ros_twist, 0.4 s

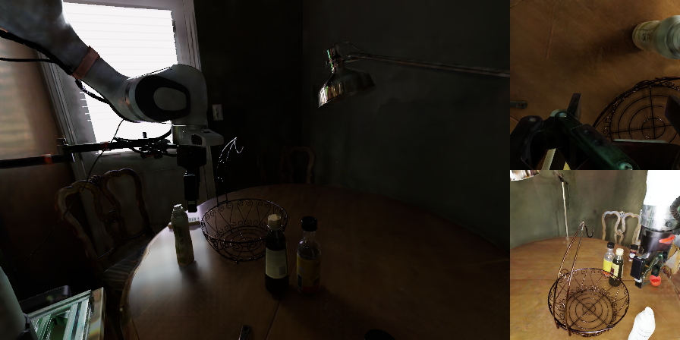R 366 133 228, -8 3 -100, 37 93 -1, 82. Camera 233 -406 466, 51 82 -27, 84 -54 -5

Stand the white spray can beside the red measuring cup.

twist: {linear: {x: -0.006, y: 0.129, z: 0.032}, angular: {x: 0.01, y: 0.13, z: 0.53}}
gripper: {position: 0.082}
